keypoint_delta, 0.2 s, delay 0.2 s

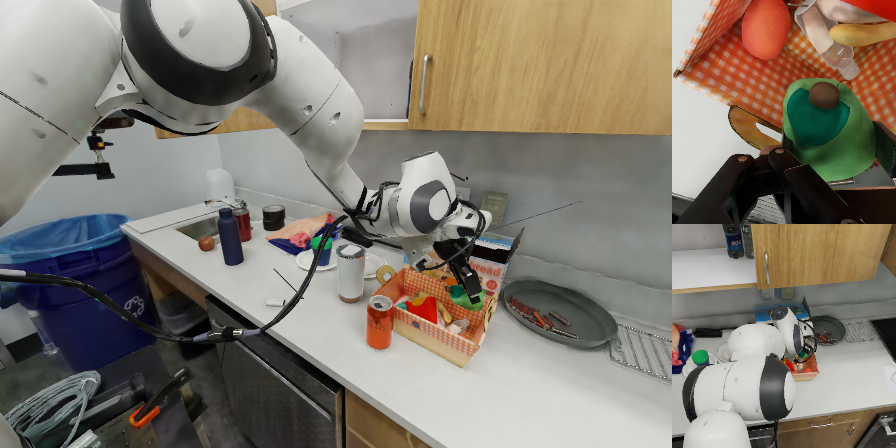R 305 392 519, 42 91 -7, 3 6 100, 58. Camera 531, -1 38 93, 100 2 0

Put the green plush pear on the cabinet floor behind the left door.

R418391505500508561487500481
